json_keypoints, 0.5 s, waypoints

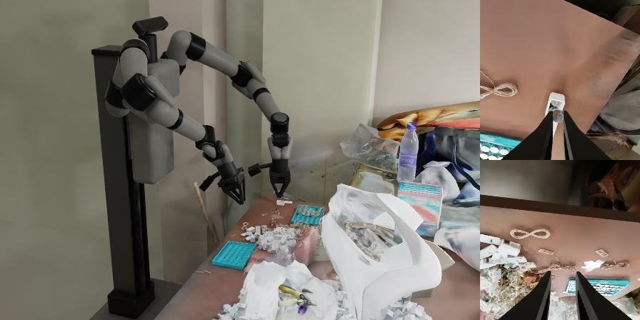R 351 -90 75, 42 5 -91, -11 99 0, 21. L 430 78 39, 0 1 -100, -35 93 1, 9. Camera 927 -1648 819, -33 88 -34, 94 35 0
{"right": {"points": [301.2, -95.3, 184.1, 353.4, -110.1, 75.1, 349.1, -69.5, 75.1]}, "left": {"points": [430.5, 76.9, 159.2, 424.9, 91.1, 39.3, 435.1, 64.1, 39.1]}}

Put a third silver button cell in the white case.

{"right": {"points": [301.3, -95.3, 184.0, 353.4, -110.9, 75.0, 349.0, -69.1, 75.0]}, "left": {"points": [431.1, 76.1, 158.8, 426.7, 86.6, 38.8, 434.8, 64.8, 38.8]}}
